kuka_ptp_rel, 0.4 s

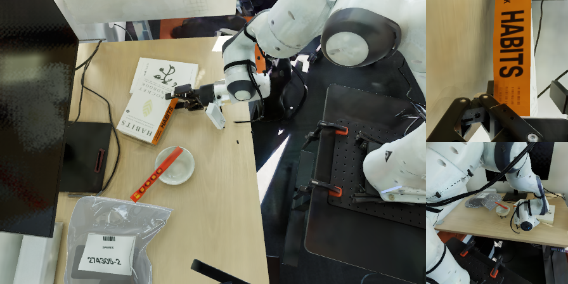R joints -18 52 4 -106 144 126 -83, 723 -84 68, 92 25 -30, 28 10 95, 70. Camera 451 376 950, 10 -37 -93, -97 -25 0

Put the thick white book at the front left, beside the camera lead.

PTP_REL {A1 0.68, A2 0.70, A3 0.06, A4 2.01, A5 -0.50, A6 3.25, A7 1.37}
GRIP(69.8)
